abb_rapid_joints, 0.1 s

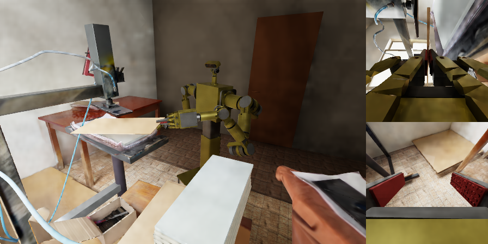R joints -101 90 -106 101 -20 -44 -157, 572 -424 -103, 75 -1 -66, -1 -100 0, 83. L joints -122 -65 100 -119 -37 58 84, 688 375 448, 89 -44 -11, -11 2 -99, 3. Torso joints 161. Base. Camera 1039 1198 774, -49 -80 -34, -86 52 0
T_ROB_R: MoveAbsJ [-100.5,89.5,-105.7,100.5,-20.0,-44.1,-156.5], vmax, fine, tool0;
T_ROB_R: g_MoveTo 83.0;
T_ROB_L: MoveAbsJ [-121.6,-65.0,99.8,-119.5,-37.3,57.5,83.6], vmax, fine, tool0;
T_ROB_L: g_MoveTo 2.9;
Set_torso [161.0];
Set_base [0.0,0.0,0.0];

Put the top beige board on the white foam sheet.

T_ROB_L: MoveAbsJ [-120.5,-62.5,98.5,-120.4,-45.3,55.7,86.3], vmax, fine, tool0;
T_ROB_L: g_MoveTo 0.0;
